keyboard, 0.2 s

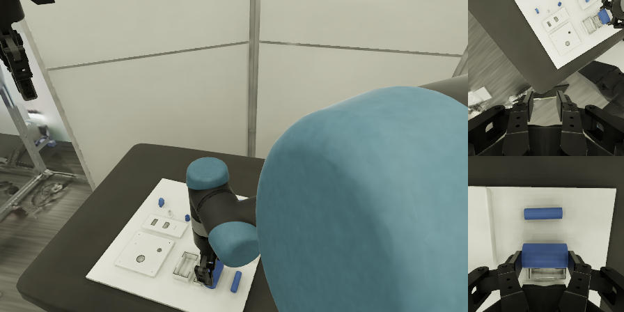R -48 656 444, 0 100 0, -30 0 -95, 55. L -365 236 523, -1 100 -1, 63 0 -78, 30. Camera 700, 0 60 80, 100 0 0

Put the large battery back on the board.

R> d1 r1 z22
